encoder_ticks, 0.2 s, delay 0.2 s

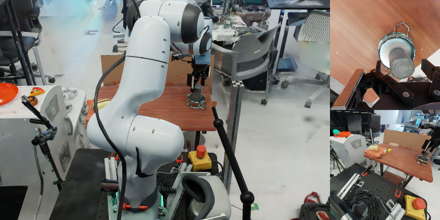R joints -12 34 -5 -99 2 132 111, 641 -192 86, 0 0 -100, 78 -63 0, 75. Camera -554 -116 845, 80 6 -60, 7 -100 0
1913,2434,1986,927,2076,3550,3308,75

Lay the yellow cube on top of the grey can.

1913,2430,1986,920,2075,3553,3309,75
